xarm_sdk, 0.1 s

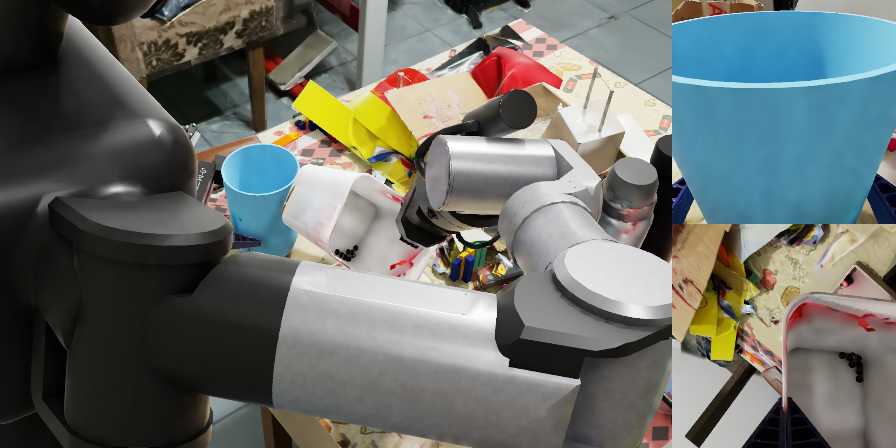R 405 -20 177, 27 60 -76, -76 -35 -54, 3. L 313 172 61, 70 -70 -14, -71 -71 0, 103. Camera -103 -550 875, 42 56 -71, 80 -60 0
right.set_servo_cartesian([405.5, -20.3, 176.6, -144.2, 21.3, -51.0])
right.set_gripper_position(24)
left.set_servo_cartesian([313.5, 172.2, 61.1, -178.4, -81.9, -46.7])
left.set_gripper_position(843)

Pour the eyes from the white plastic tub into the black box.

right.set_servo_cartesian([406.5, -20.0, 178.6, -144.0, 21.4, -51.1])
right.set_gripper_position(0)
left.set_servo_cartesian([313.3, 172.1, 61.0, -178.2, -81.9, -46.9])
left.set_gripper_position(848)
